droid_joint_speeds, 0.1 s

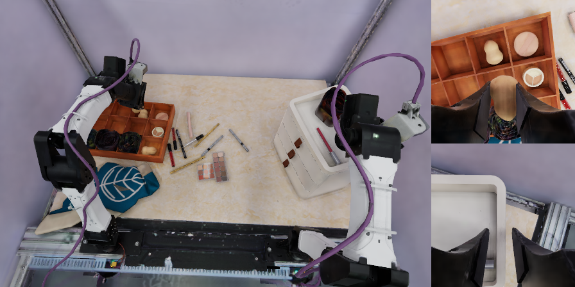R joints -7 67 87 -77 48 50, 214 -443 309, 25 -78 -58, -95 -31 1, 32. L joints -3 109 97 -41 7 13, 479 274 151, 58 -15 -80, -29 -96 -4, 29. Camera -107 -40 894, 50 1 -87, 4 -100 1

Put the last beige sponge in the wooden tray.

[0.00, 0.00, 0.00, 0.00, 0.00, 0.00, 0.64, 0.39, 0.73, 0.75, -0.08, 0.04, 0.00, 1.00]
